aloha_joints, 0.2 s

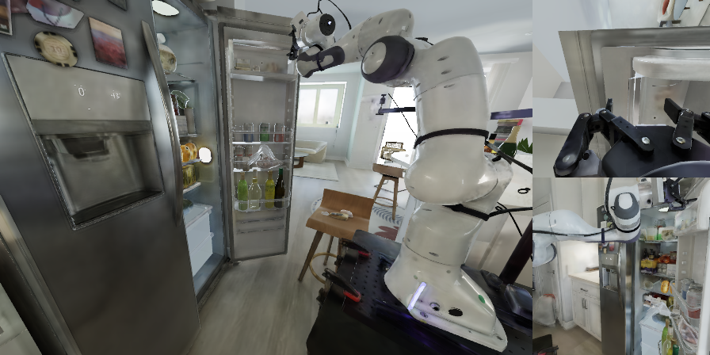R joints -32 21 -3 -61 -35 180 -56, 698 -426 1608, 80 -58 14, 12 -7 -99, 84. Camera 133 544 1203, 55 -77 -31, -81 -59 3
[-0.560, 0.359, -0.050, -1.065, -0.603, 3.142, -0.980, 0.95]

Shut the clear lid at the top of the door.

[-0.617, 0.531, 0.069, -0.803, -0.525, 3.053, -1.142, 0.95]
